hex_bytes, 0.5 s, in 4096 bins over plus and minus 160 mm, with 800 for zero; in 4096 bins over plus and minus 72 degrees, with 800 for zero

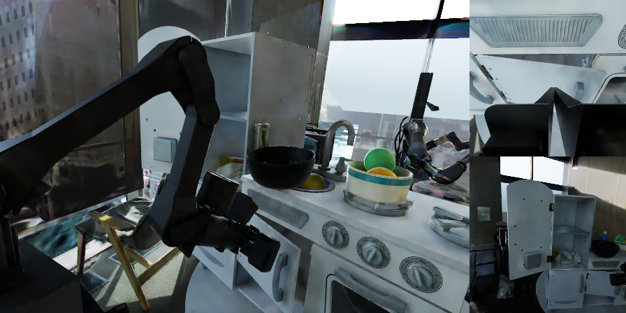R 71 319 523, 66 44 61, 67 1 -74, 0. Camera 674, 1 24 97, 100 -6 0

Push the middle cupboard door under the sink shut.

8407F8A6C7FA88F801FFF
